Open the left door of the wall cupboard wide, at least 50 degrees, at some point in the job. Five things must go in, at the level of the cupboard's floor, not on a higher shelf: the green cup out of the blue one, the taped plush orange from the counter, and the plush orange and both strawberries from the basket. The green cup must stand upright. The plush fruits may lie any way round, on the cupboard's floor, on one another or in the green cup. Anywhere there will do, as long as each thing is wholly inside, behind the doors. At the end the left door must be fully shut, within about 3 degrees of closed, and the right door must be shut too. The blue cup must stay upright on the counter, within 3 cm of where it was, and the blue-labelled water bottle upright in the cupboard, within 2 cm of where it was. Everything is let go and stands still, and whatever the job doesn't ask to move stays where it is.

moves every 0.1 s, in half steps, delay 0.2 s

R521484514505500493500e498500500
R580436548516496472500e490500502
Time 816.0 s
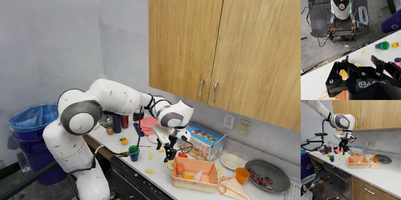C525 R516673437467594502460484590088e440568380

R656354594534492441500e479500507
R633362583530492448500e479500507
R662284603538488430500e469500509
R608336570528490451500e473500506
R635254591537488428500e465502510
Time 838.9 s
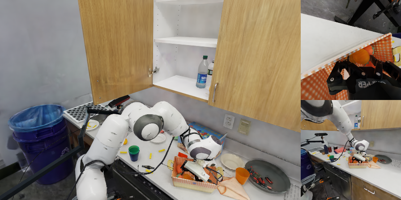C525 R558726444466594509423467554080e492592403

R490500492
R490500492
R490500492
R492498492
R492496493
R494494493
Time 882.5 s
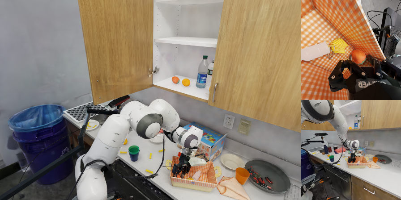C525 R544727444466589469424455452068e491593408

R507518505
R507518505
R507516505
R507512505
R508506507
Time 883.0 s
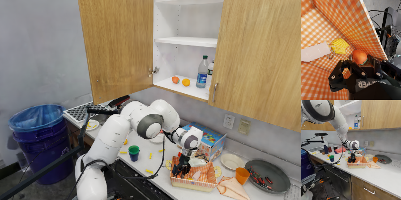C525 R544728444466589469424455452068e491593409

R507500505
R505496505
R502494502
R498494500
R496496499
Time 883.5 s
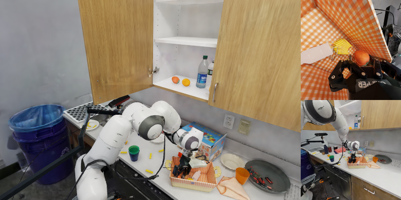C525 R545730445466589470424455454068e493595409

R495496497
R495496497
R496496499
R498496500
R498498500
hold
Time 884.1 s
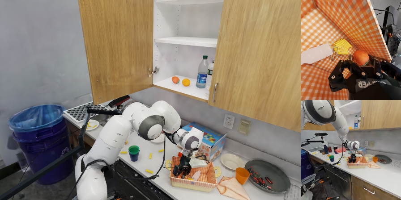C525 R545730445466589469424455454068e493595409

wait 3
R500496498500500500460
R500496498500500500460
R500496498500500500460
R500496500500500500460
R500498500500500500460
R500498500500500500460
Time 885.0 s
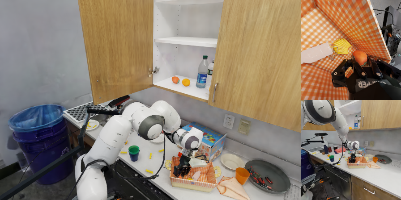C525 R545730445466589469424455454044e492595409

R500472500500500500460
R500444500
R503402503
R504368507
R503348514
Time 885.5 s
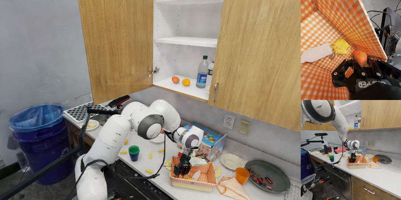C525 R545725444466589468424454454044e491593408

R502342520508502500490
R490348527516510498490
R476356532524520497490
R462370533531528493490
R454382531535536490490
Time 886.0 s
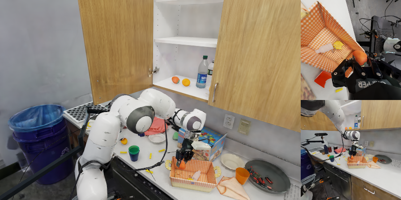C525 R547696446468590469421457456044e480583404

R442390527536540488490
R438396524538542485490
R441398529537542484490
R445398531537544484490
R451396539537544482490
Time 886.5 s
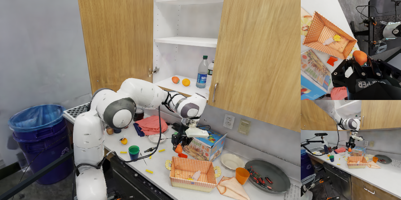C525 R540672452471595494410470468044e463573395

R457396546537544482490
R463396555537544482490
R469394564537544482490
R475392573537544482490
R479392580537544482490
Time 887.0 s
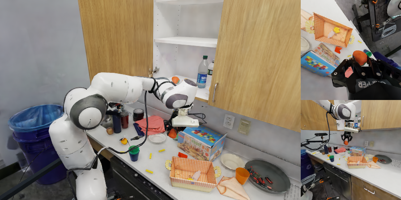C525 R532650460483597520402485488044e442568385

R483390590537544484490
R487390597537544484490
R490390605537542484490
R493390608537542484490
R498388611536542486490
